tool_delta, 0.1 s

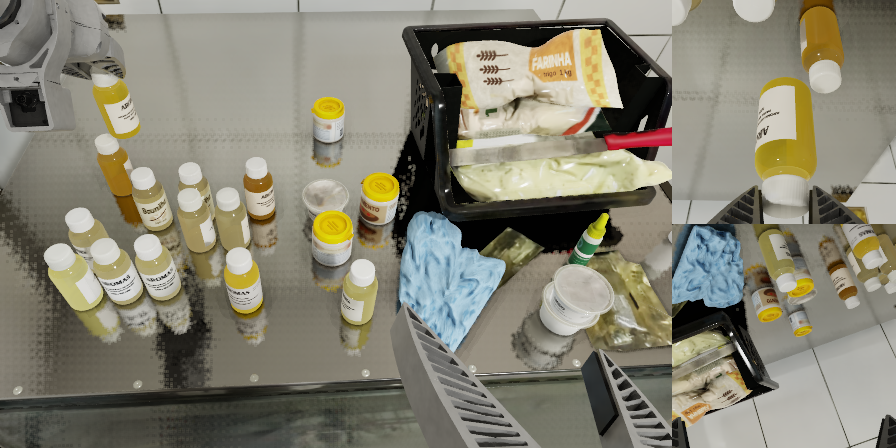R 108 252 125, -8 39 92, -95 -30 5, 119. L -279 328 531, -9 69 72, -99 0 -13, 29. Camera 547, 3 75 66, 100 -4 0

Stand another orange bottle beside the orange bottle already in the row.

L501486519504502504487
